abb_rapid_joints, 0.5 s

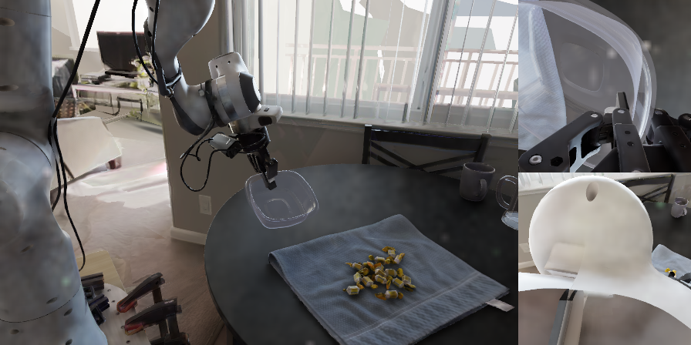R joints -14 11 32 -135 -45 153 63, 536 158 134, 29 -16 -94, 14 98 -12, 15. Camera 48 -503 531, 52 75 -41, 83 -56 2
MoveAbsJ [-14.4,11.5,32.4,-134.8,-44.5,152.7,63.2], vmax, fine, tool0;
g_MoveTo 15.1;

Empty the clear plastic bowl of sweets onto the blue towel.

MoveAbsJ [9.1,30.0,29.6,-121.4,-61.3,123.7,86.4], vmax, fine, tool0;
g_MoveTo 0.1;
